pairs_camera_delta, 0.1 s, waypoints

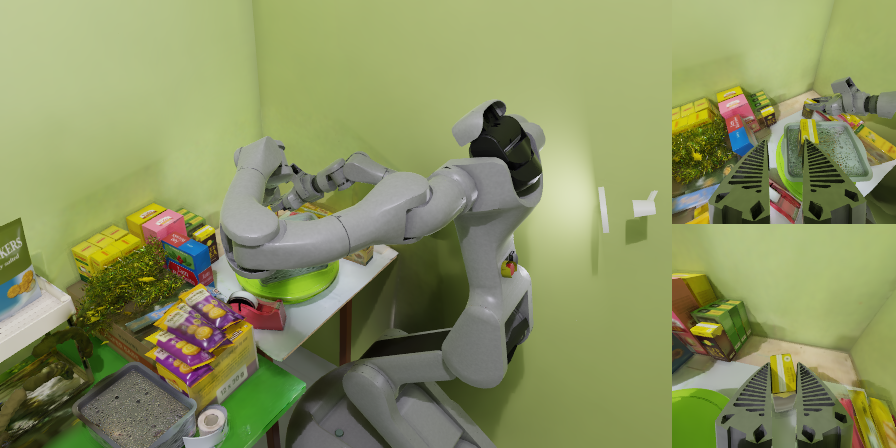R -234 -49 1920, -74 31 60, 40 -52 75, 44. L -232 -42 1534, -29 28 92, 91 -22 35, 61. Camera 1163, 0 -83 -56

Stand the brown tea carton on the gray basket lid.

R: position x=-1 y=-8 z=-1 rotation rx=+0.2 ry=+0.1 rz=+0.6 grip=-7 | L: position x=-10 y=+5 z=-10 rotation rx=+0.0 ry=-0.6 rz=+0.2 grip=+1
